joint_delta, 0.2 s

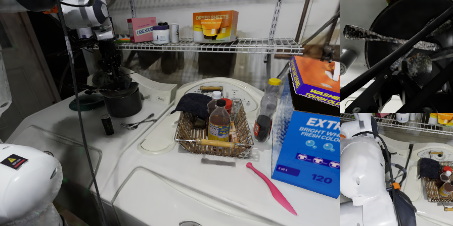R joints 16 15 13 -95 -7 110 116, 571 280 196, 1 -5 -100, 99 12 0, 36. Camera -18 -371 463, 74 45 -51, 49 -87 -6

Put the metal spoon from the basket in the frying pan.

R548576496587465477617464
